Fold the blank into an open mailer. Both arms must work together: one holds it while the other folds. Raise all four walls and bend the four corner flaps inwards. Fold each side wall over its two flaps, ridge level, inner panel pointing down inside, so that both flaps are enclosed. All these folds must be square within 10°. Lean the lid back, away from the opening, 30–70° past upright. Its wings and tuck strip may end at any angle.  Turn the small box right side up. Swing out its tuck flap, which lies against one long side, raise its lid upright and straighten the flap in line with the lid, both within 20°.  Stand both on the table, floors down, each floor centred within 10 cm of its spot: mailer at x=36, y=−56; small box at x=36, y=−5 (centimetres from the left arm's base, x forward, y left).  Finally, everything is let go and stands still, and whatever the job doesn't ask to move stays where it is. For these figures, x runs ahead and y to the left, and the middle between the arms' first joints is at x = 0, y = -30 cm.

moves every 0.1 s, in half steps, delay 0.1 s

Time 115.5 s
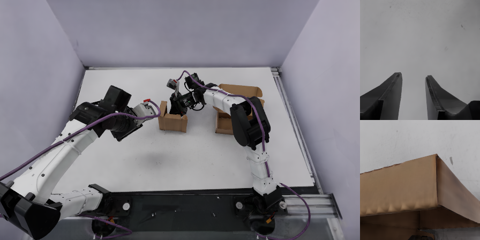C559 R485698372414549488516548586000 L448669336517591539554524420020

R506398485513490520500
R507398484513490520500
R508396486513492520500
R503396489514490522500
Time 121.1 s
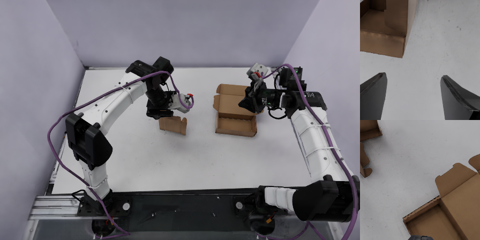C559 R555653360436556553563499578000 L480672360525597504484509402048

R498526480490500499500 L522522495482522512500
R499522482491500500500 L512518493487512514500
R499510487 L509516495490508515500
R498498492 L504518495492504514500
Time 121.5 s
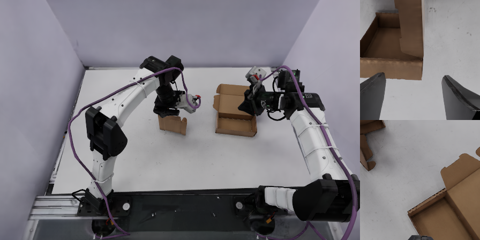C559 R555657358437559550563503577000 L486675363521598498473504404049

R498494497 L501518497492502514500
R499494498 L498518497492502514500
R498496501 L499514498493500513500
L501516497493500513500
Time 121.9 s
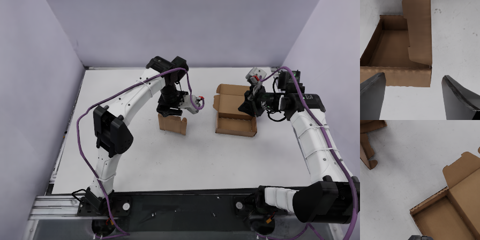C559 R555657358437559550563502577000 L488677365517599499472504404049

L497514495493500513500
L495512491492500511500
L490508487491498509500
L489506485490498508500
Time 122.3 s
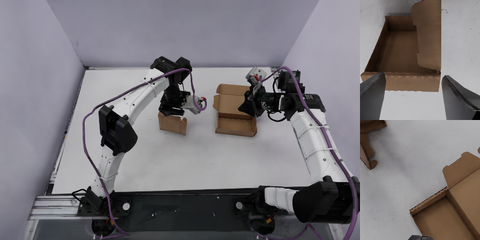C559 R555657358437559550563502577000 L488679367514599499471503404049

L491504484491498505500
L492506486491498505500
L492506486491498505500
L496506489493498504500
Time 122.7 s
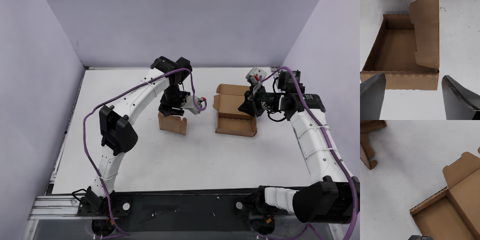C559 R555657358437559550563502577000 L488679366513599498471502404049

L498504492
L500500496
hold
hold
